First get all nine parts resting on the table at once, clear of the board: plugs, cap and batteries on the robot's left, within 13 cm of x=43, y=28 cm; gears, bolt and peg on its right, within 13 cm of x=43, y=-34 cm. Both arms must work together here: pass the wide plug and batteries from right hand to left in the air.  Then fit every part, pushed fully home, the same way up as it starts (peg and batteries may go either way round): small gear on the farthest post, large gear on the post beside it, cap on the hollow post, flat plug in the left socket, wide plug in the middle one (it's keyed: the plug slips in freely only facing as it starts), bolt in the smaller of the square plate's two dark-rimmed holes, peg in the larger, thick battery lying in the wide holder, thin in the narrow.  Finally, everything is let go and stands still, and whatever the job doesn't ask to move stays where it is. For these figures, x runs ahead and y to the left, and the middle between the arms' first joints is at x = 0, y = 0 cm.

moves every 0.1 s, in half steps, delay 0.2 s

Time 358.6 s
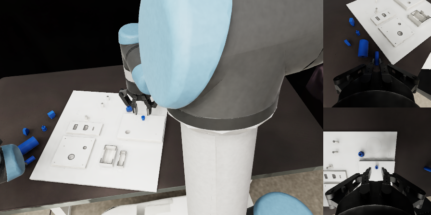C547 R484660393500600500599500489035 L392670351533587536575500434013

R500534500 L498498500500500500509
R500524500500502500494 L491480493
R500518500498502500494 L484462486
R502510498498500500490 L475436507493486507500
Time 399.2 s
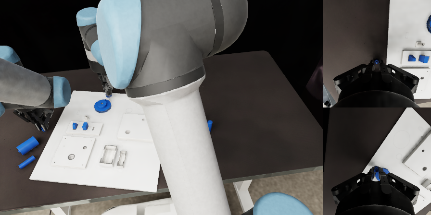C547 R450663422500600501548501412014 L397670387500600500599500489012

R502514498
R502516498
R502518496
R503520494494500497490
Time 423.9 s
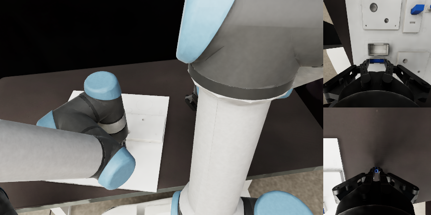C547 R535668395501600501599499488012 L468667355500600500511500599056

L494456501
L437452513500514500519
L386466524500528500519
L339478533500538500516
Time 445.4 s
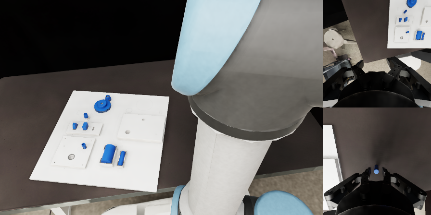C547 R540664383500600501599500488038 L378614338500600500599500488085

R500504500500500500495
R500502500500500500491
hold
R500500500498500500473
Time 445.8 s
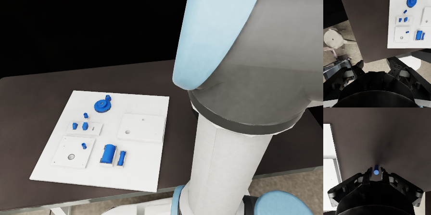C547 R540665383500600501599500488027 L378614338500600500599500488085

R500498500500500500478
R500498500500500500479
R500498500500500500485
R500498500500500500485
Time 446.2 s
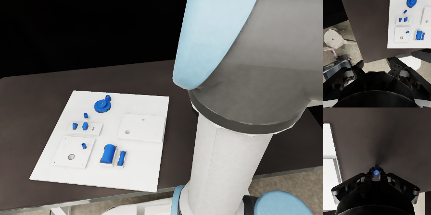C547 R540665383500600501599500488015 L378614338500600500599500488085

R500498500500500500485
hold
hold
hold
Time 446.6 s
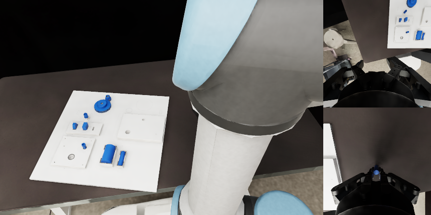C547 R540665383500600501599500488015 L378614338500600500599500488085

R500478500
R500456500
R479422496
R457406492
R405424480
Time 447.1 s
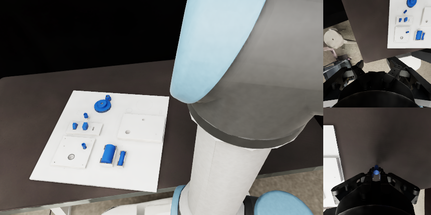C547 R539661383500600500599500488015 L378614338500600500599500488085

R368456471
R339486462
R337488463
R337494461
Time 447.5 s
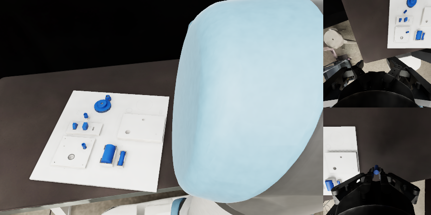C547 R522649379500600501599500489015 L378614338500600500599500488085

R335494461
R335498461
R335500461
R337504461
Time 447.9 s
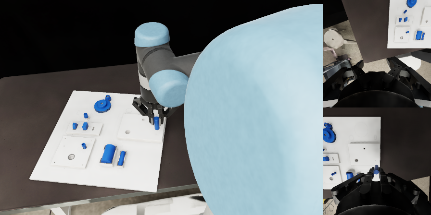C547 R493648372500600501599500489015 L378614338500600500599500488085

R337506461
R337508461
R335510461
R341512462
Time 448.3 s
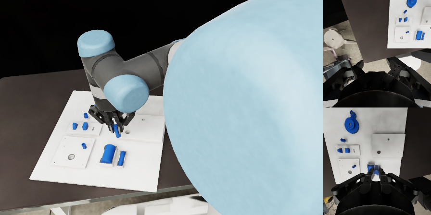C547 R463648365500600501599500489015 L378614338500600500599500488085

R343516462
R386542472
R426566482
R475566495
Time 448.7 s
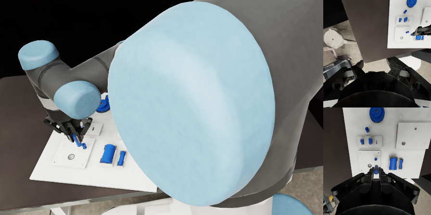C547 R435650358500600501599500489015 L378614338500600500599500488085

R490548497
R500522500
R500512498
hold
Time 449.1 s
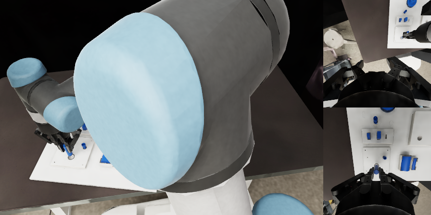C547 R429660357500600501599500489015 L378614338500600500599500488085

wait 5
R502504500
R502506498
R500508498
R500508500
R500506500
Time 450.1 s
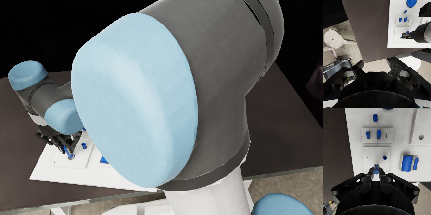C547 R429661357500600501599500488015 L378614338500600500599500488085

R500506500
R500504500
R502504502
R502502500
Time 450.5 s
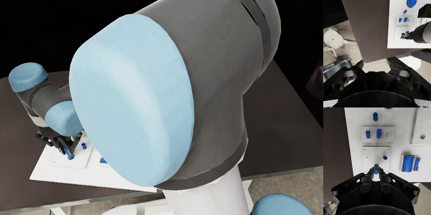C547 R429662357500600501599500488015 L378614338500600500599500488085

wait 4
R500502502
R500502502
R500506502
R498506502
R500508502
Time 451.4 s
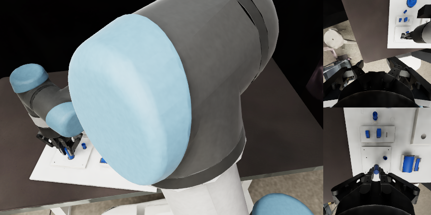C547 R429663357500600501599500488015 L378614338500600500599500488085

R500506500
hold
hold
hold
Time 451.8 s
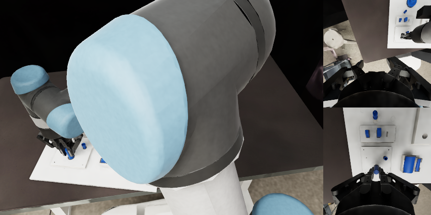C547 R429664357500600501599500489015 L378614338500600500599500488085

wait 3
R500500500500500500515
R500500500500500500515
R500500500500500500515
R500500500500500500507
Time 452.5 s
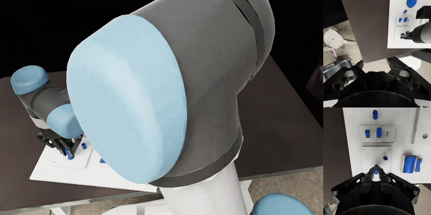C547 R429664357500600501599500489019 L378614338500600500599500488085

R500478500
R500456500
R535422492500500500540
R569406485500500500540
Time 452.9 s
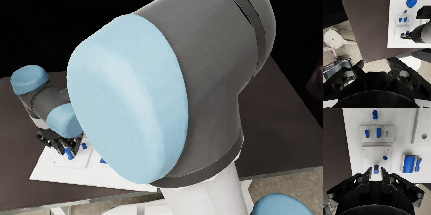C547 R429663357501600500599500489030 L378614338500600500599500488085

R616404474500500500540
R634418470502500500540
R645440467502500502528
R639454468502500502517
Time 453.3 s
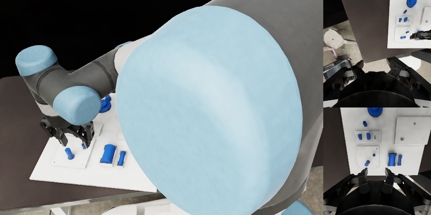C547 R443648353501600500599499488063 L378614338500600500599500488085

R602472475
R569480483
R529490493
R514494497
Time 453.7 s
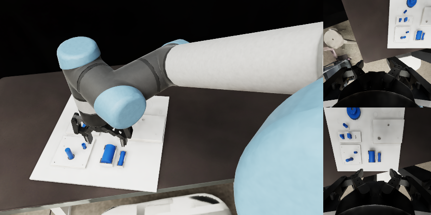C547 R465641348501600501599499488085 L378614338500600500599500488085

hold
hold
hold
hold
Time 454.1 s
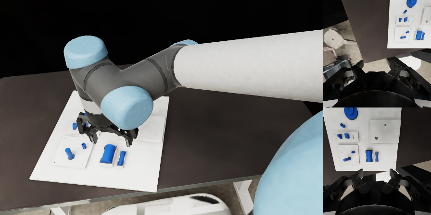C547 R468640348501600501599500488085 L378614338500600500599500488085

hold
hold
hold
hold
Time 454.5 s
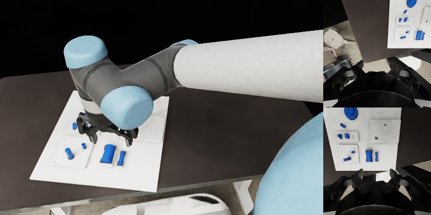C547 R468640348501600501599500488085 L378614338500600500599500488085

hold
hold
hold
hold
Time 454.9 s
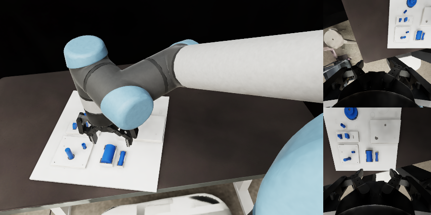C547 R468640348501600501599500488085 L378614338500600500599500488085

hold
hold
hold
hold
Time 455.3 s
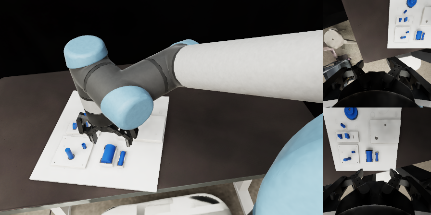C547 R468640348500600501599500488085 L378614338500600500599500488085

done
